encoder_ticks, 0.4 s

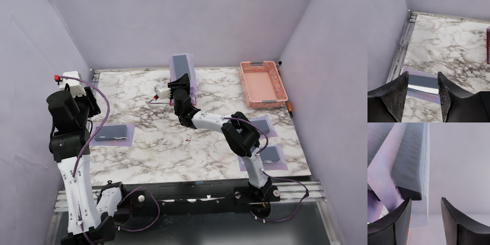R joints 45 125 86 38 40 -89, 506 5 215, 100 8 -3, 3 -1 100, 43. L joints 12 54 77 -39 1 0, 285 363 370, 94 18 -30, 18 -98 0, 41. Camera -148 45 959, 49 -3 -87, -4 -100 1
2555,3468,3024,2482,2507,1033,43,2181,2666,2920,1601,2064,2044,41

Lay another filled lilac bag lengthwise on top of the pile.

2565,3456,3008,2488,2517,1033,44,2181,2666,2920,1601,2064,2044,43
